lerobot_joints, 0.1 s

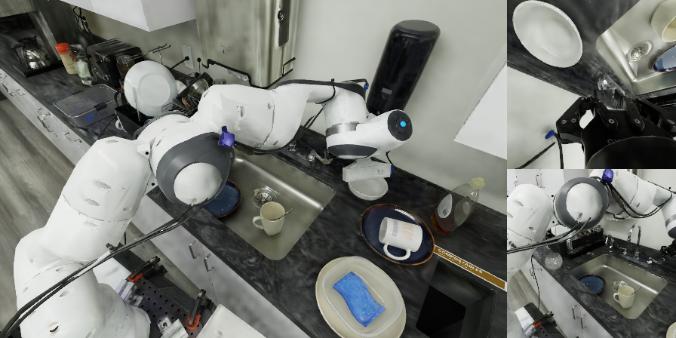R joints -19 42 -15 -73 53 117 -96, 755 -271 152, 46 40 -79, -66 75 0, 46. Camera 35 -391 744, 60 38 -70, 54 -84 0
{"j1.pos": -18.5, "j2.pos": 42.5, "j3.pos": -15.1, "j4.pos": -72.8, "j5.pos": 53.2, "j6.pos": 117.2, "j7.pos": -95.7, "grip.pos": 52}

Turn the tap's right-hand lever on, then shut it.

{"j1.pos": -18.2, "j2.pos": 42.5, "j3.pos": -15.5, "j4.pos": -72.8, "j5.pos": 53.3, "j6.pos": 117.7, "j7.pos": -95.6, "grip.pos": 51}
